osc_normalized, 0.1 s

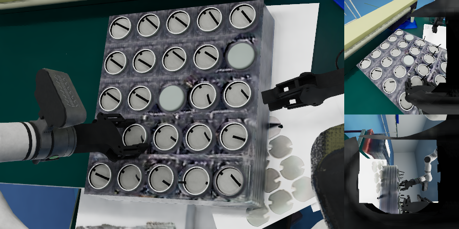R 302 117 136, 9 100 0, 0 0 100, 30. L 344 376 94, 13 -43 -89, -96 -28 0, 47. Camera 3 16 902, 38 30 -87, -21 -89 -40

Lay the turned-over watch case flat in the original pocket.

[0.000, 0.000, 0.000, 0.000, 0.000, 0.000, 0.00, 0.000, 0.000, 0.000, 0.000, 0.000, 0.000, -0.33]
